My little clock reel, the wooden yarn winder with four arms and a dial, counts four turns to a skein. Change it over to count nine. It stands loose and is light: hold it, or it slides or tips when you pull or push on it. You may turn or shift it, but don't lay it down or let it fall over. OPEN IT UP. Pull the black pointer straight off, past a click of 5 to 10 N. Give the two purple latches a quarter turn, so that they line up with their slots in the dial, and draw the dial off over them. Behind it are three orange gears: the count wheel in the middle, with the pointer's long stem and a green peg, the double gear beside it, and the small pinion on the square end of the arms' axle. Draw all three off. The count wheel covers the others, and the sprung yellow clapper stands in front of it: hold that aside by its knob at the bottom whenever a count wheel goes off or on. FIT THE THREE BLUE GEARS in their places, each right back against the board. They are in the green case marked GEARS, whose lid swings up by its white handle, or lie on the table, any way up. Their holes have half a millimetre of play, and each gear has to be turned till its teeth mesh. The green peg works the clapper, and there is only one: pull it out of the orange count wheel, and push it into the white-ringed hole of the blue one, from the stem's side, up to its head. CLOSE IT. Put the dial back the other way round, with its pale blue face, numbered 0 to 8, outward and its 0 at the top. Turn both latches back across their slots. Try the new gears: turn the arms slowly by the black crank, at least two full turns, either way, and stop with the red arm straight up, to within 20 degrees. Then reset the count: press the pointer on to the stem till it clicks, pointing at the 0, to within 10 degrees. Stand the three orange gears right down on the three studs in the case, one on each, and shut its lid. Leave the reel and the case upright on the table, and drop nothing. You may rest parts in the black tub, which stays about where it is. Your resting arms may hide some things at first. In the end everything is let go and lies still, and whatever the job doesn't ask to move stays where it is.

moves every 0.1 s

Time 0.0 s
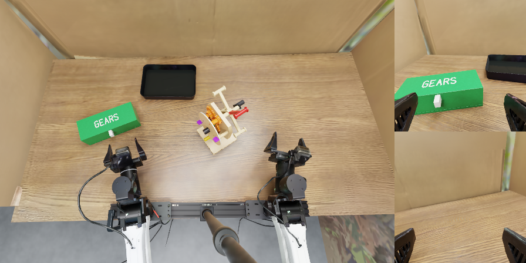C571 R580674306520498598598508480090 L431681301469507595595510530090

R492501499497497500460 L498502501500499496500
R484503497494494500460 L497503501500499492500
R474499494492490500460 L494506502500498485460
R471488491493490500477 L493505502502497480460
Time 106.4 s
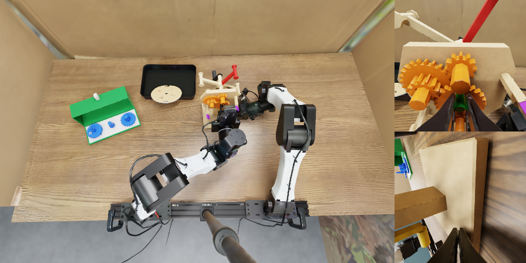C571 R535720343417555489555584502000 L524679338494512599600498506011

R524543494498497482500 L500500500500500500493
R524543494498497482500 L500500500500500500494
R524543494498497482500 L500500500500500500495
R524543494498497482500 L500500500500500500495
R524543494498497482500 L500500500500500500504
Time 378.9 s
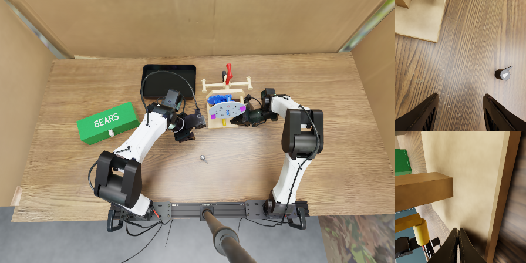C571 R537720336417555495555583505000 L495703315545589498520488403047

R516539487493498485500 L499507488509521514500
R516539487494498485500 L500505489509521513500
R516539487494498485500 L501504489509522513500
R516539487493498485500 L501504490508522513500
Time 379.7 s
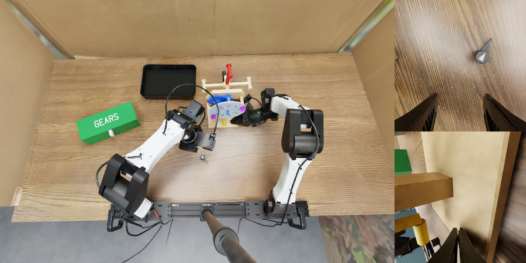C571 R537720336417555495555583505000 L497706305521598494476499403047

R516539487493498485500 L505502493507522511500
R516539486493498485500 L506502492507523510500
R516539487493498485500 L508502494507523510500
R516539487493498485500 L510503494506523509500
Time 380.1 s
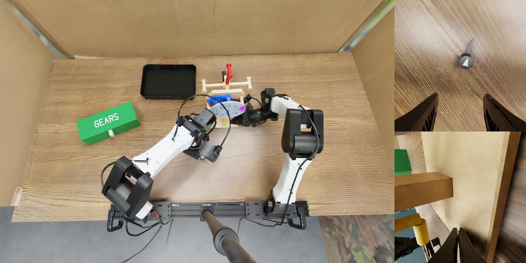C571 R537720336417555495555583505000 L500706299509600496450501414047

R516539487494498485500 L511504494506522509500
R516539487494498485500 L508504500505515506500
R516539487493498485500 L507505502504513506500
R516539486493498485500 L506507502503511506500
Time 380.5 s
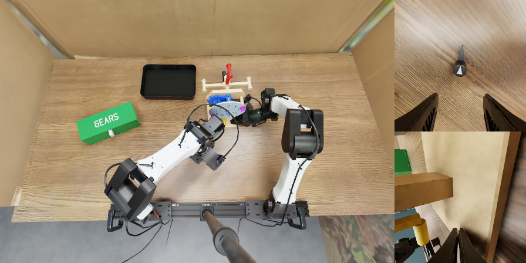C571 R537720336417555495555583505000 L503707296503600499435502424047

R516539487493498485500 L507507502502509505500
R516539487493498485500 L505510504501505504500
R516539487494498485500 L503512507501502503500
R516539487494498485500 L502513506
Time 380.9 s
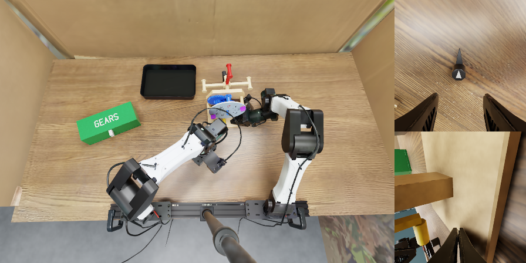C571 R537720336417555495555583505000 L504708295501600501430501429047

R516539487493498485500 L502515505
R516539486493498485500 L501517503
R516539487493498485500 L499517502498500503500
R516539487493498485500 L498515501498500504500
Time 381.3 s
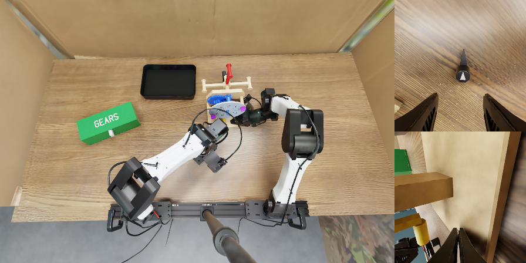C571 R537720336417555495555583505000 L504709296501600502429502429047

R516539487494498485500 L498513501498500503500
R516539487494498485500 L498512501498500503500
R516539487493498485500 L498512501498500503500
R516539486493498485500 L499512501498499503500
